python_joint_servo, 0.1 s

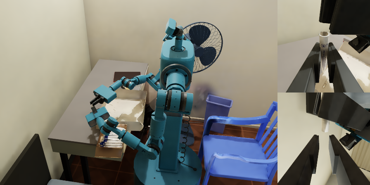R joints 125 -100 33 80 14 -25 6, 532 113 224, 55 83 -14, -84 54 -8, 15. L joints -93 -95 105 -112 -55 57 35, 531 114 177, 49 -86 -14, -82 -51 28, 9. Camera 36 1492 1290, 11 -82 -56, -99 -13 0
right.servo_j([2.174, -1.743, 0.582, 1.399, 0.236, -0.434, 0.099])
right.gripper.move(0.015)
left.servo_j([-1.631, -1.657, 1.833, -1.949, -0.965, 0.992, 0.614])
left.gripper.move(0.009)

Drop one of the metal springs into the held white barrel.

right.servo_j([2.162, -1.715, 0.585, 1.475, 0.235, -0.484, 0.109])
right.gripper.move(0.014)
left.gripper.move(0.000)
